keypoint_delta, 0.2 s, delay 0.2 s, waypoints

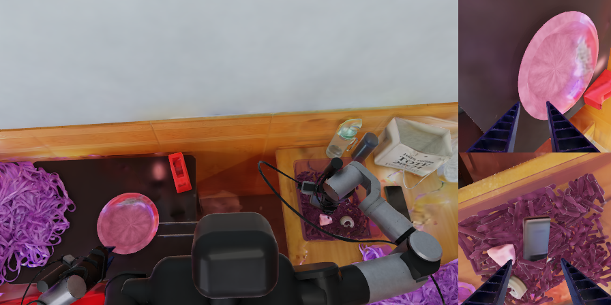R 356 1212 358, -3 100 8, 25 -7 97, 64. L -418 1240 173, 12 83 55, 17 -56 81, 37. Camera 1331, 0 91 42, 100 0 0

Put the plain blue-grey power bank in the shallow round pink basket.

R500500499499500507499500497 L500521500501497503499502496
